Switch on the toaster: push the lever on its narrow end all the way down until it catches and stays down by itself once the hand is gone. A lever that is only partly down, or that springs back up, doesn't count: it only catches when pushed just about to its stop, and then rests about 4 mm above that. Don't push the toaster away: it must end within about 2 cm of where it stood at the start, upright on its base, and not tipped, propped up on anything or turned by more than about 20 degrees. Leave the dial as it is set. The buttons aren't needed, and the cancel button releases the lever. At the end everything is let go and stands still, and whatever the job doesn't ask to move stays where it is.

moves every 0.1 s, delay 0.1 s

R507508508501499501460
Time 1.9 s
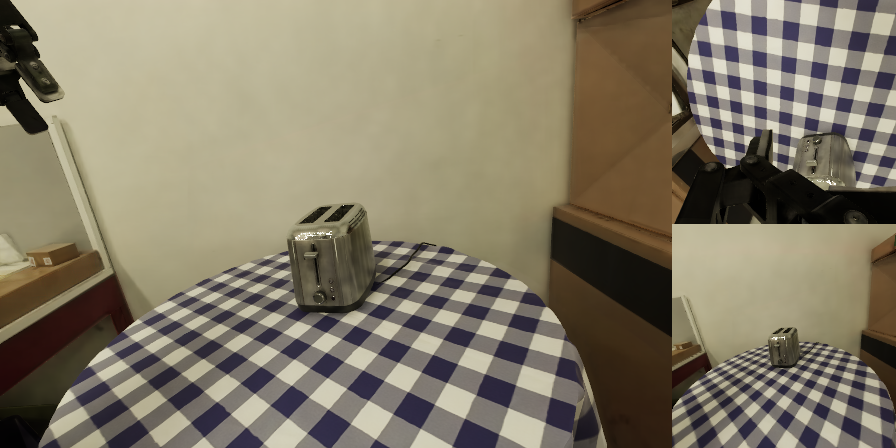C516 R424490347531595506421522558088e386390232

R515516515501497501460
R523525524502496502460
R530531528502495502460
R532533531501494503460
R532533533501494503460
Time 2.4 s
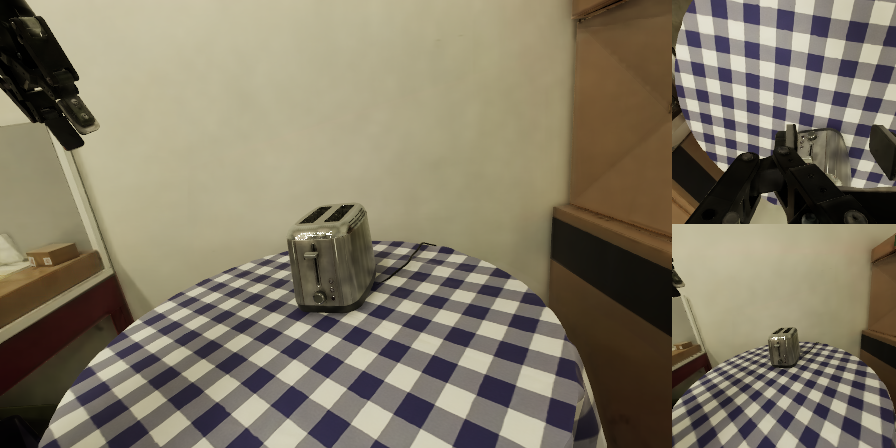C516 R430498353529595509419519556047e390389240

R532531535501494503460
R532530536502494503462
R532530537502494503472
R532530537502493502481
R532530537502493502491
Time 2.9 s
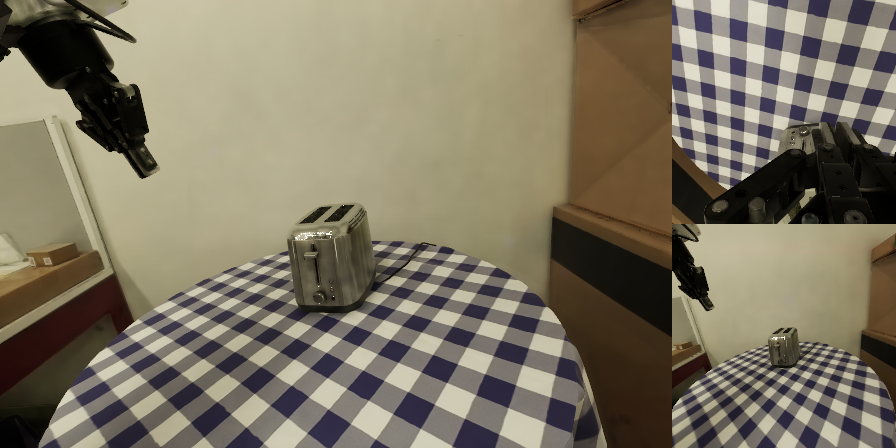C516 R440509363524596513415514551000e401389255

R531530537502493502500
R532530538502494502500
R532530537503494502500
R533530538503494502500
R533531537503493502500
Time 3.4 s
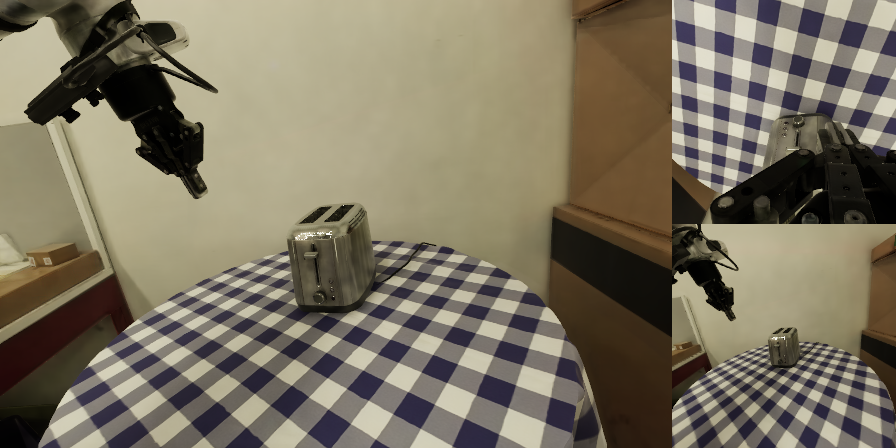C516 R450520374520597517412510546000e412393269

R533531537503493502500
R533531538503493502500
R533531538503493502500
R533530538503493502500
R533530538503494502500
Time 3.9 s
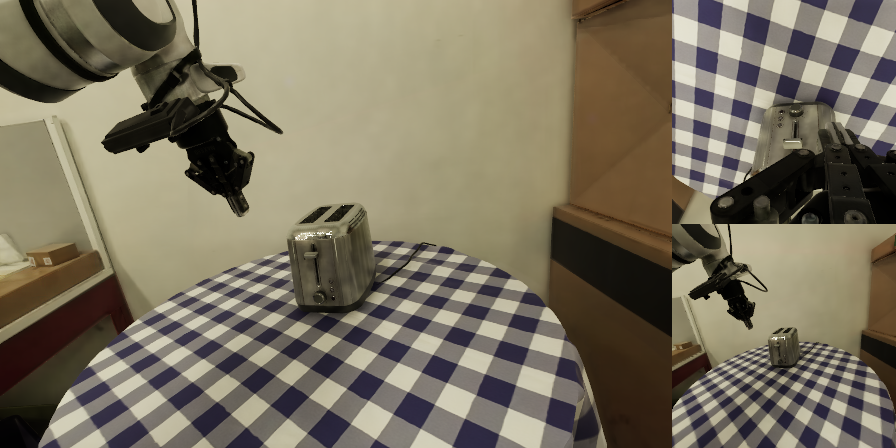C516 R460531384515597520408506540000e424401281

R532530537503494502500
R528526534503495502500
R525523531503495502500
R521518528503496502500
R517514525503496502500
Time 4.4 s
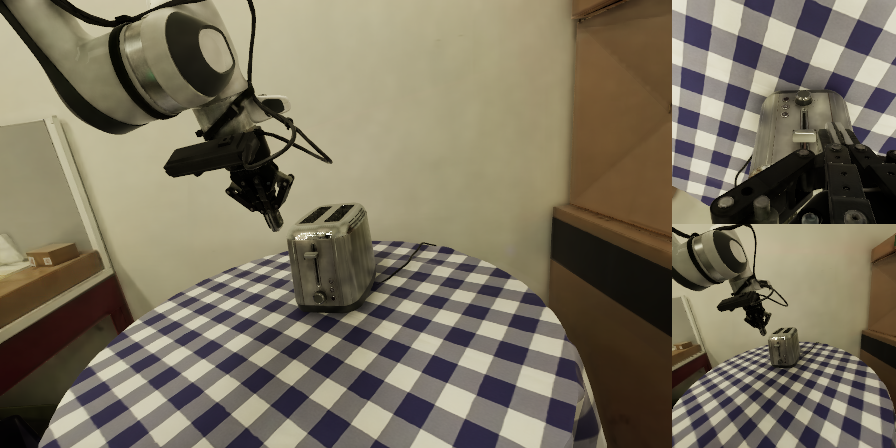C516 R470542393512597522406503535000e434410290

R514511522503497502500
R509506517503498501500
R508504514503498501500
R507503513503498501500
R507503512502498501500
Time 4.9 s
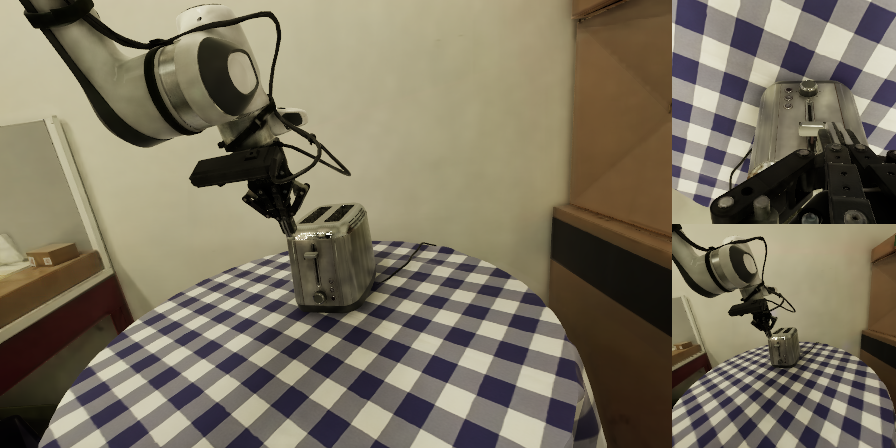C516 R473545397510597524406502533000e438416293

R508503512502498501500
R507503511
R506503510
R506502509
R505501508
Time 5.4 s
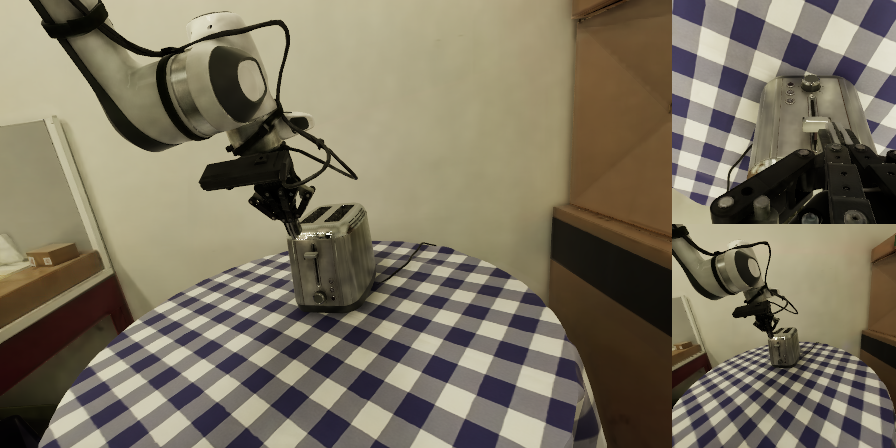C516 R475547399510596524405502532000e439418294

R504499506
R503498505
R503498504
R502498504
R502498504
R502498503
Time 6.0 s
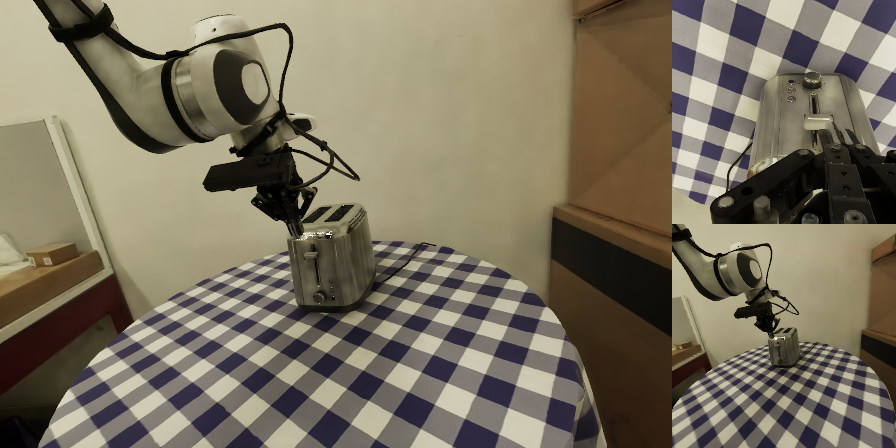C516 R475547400510596525405502531000e440419295

R501499502
hold
hold
hold
hold
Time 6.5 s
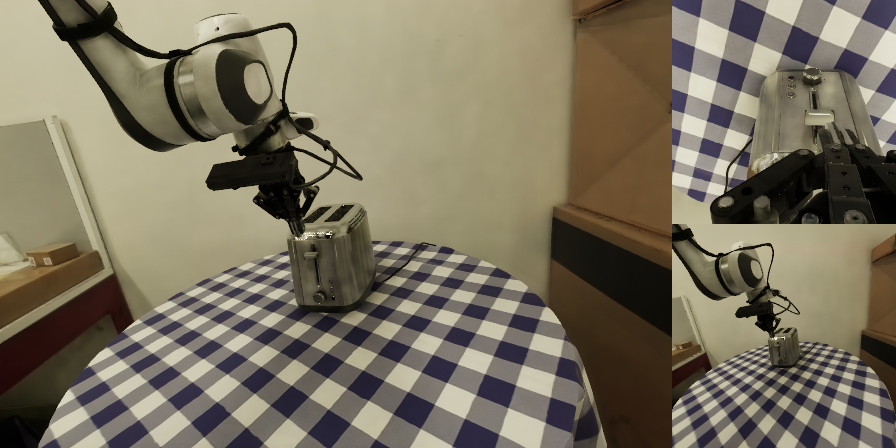C516 R476547401509596526405501531000e441420295

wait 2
R504506508500499501500
R507513517
R508521519
R508527517500498500500
R505531512
R503532508
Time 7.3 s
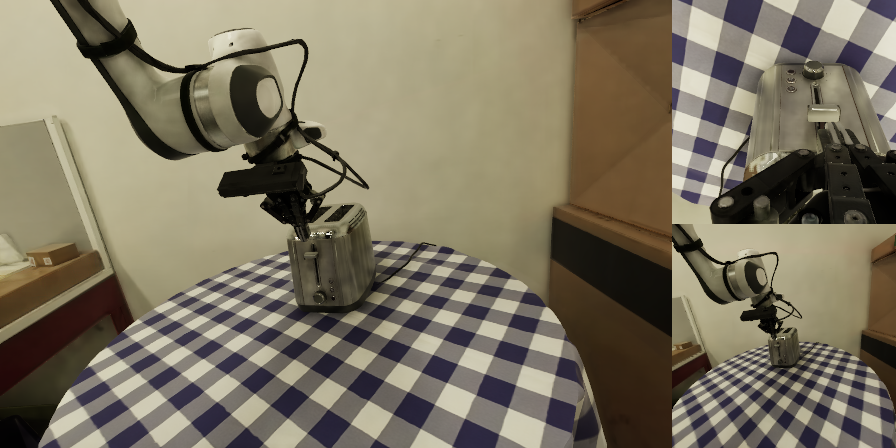C516 R478553405507596526404499530000e443425298

R502533507
R503534506
R503535506
R504536506500499497500
R504536506500499497500
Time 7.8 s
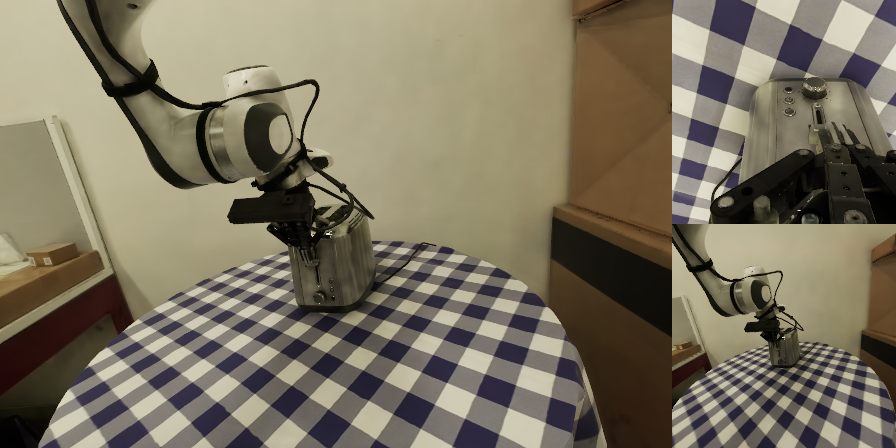C516 R477565405505597525405498530000e445433301

R504535506501499497500
R504531506501499497500
R504528506501499496500
R504526506501499496500
R503525506501499496500
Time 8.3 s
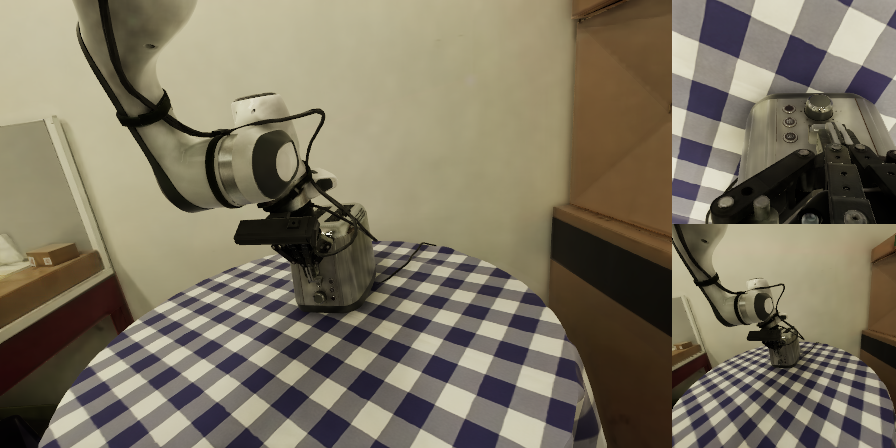C516 R477573405505597525405497530000e446439304

R503523506501499496500
R503521506501499496500
R503519505501499496500
R503522505501499497500
R503506503501499497500
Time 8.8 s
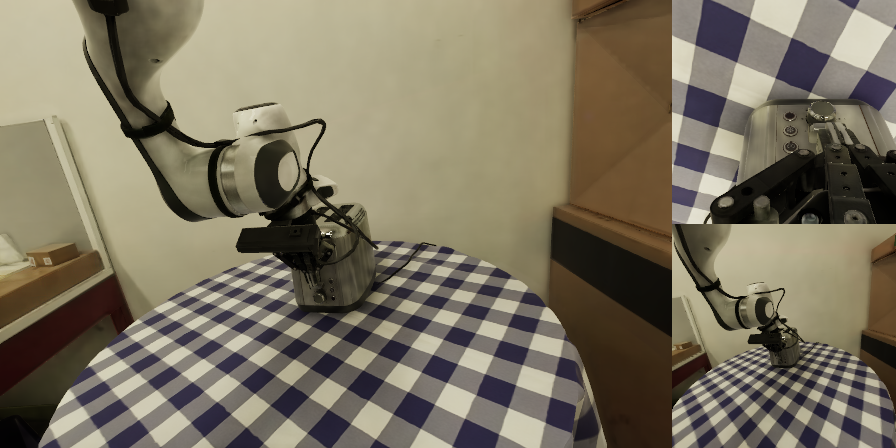C516 R477575405505597525405498530000e446440305

R502490501501499497500
R500473495501499497540
R498457488501499497540
R494446475500499497540
R489440462499499498540
R487443454498499498540
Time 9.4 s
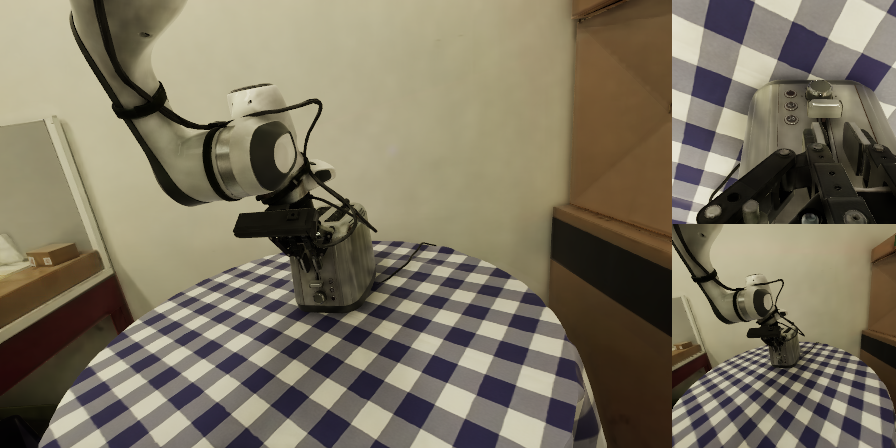C516 R478564405507596528404498529029e445433301

R485448450498500498540
R486460454498500498540
R487469460498500499540
R489479469499500499532
R491486476499500499523
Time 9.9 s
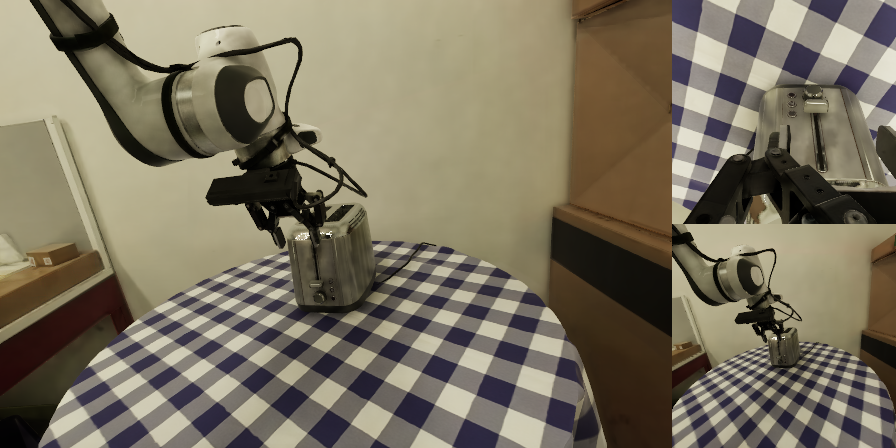C516 R475550395507596527404499529074e442419293

R494491483499500499514
R495493487500500499505
R496494490
R497494491
R497494491
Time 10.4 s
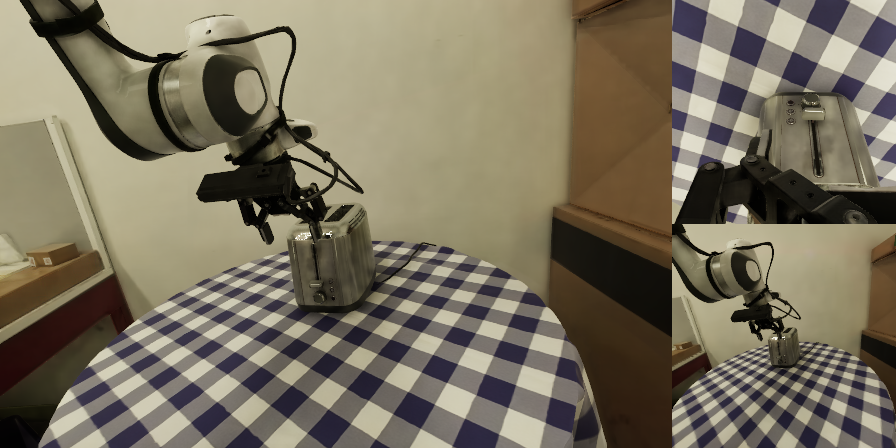C516 R474550392507596526404499529088e441416291

R497494492
R498495494
R499496497
hold
hold
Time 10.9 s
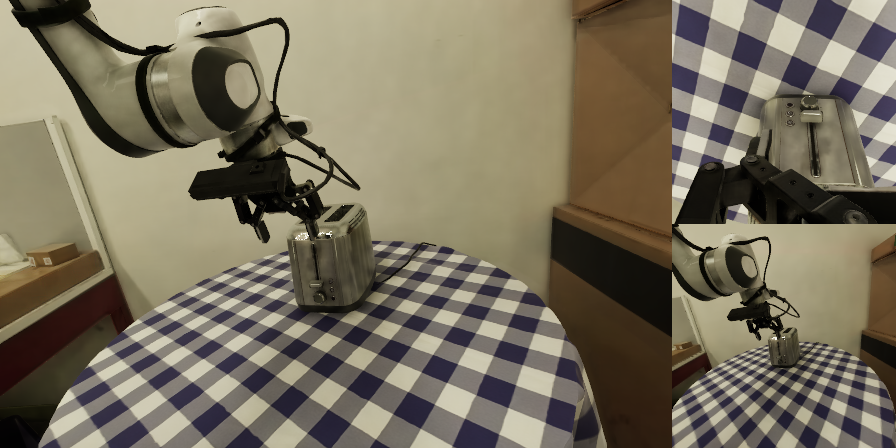C516 R473548390508596526404500529088e440414290

R501502501
R501503501
R501502502
R501502502
R501502502
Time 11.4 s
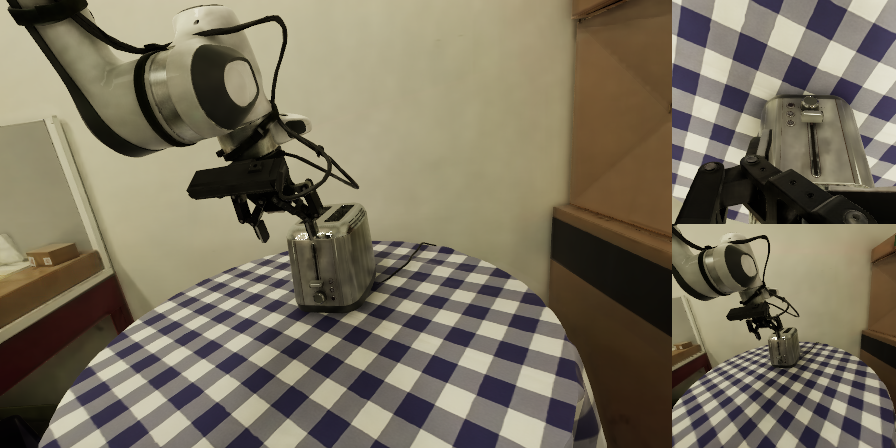C516 R473548390508596526404500529088e440414289

R501502502
R501502502
R501502502
R501502502
R501502502
R501502502
R502501502
R502501502
R502500502
hold
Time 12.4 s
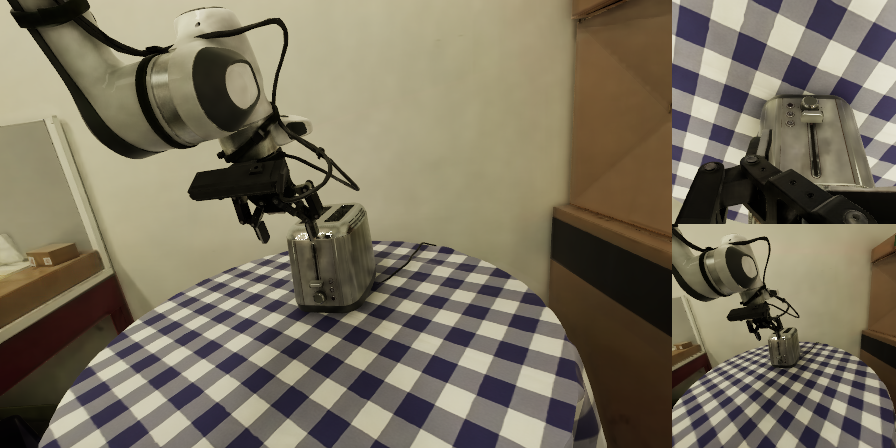C516 R473548390508596526404500529088e440415290

hold
hold
hold
hold
hold
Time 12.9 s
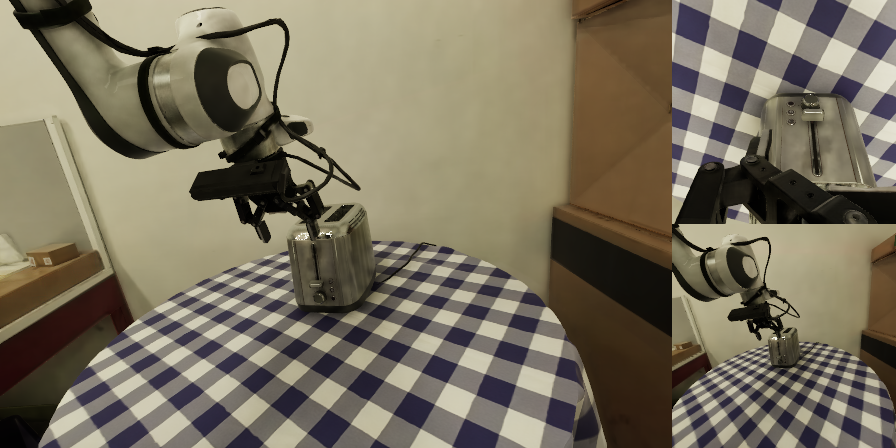C516 R473548391508596527404500529088e440415290

done
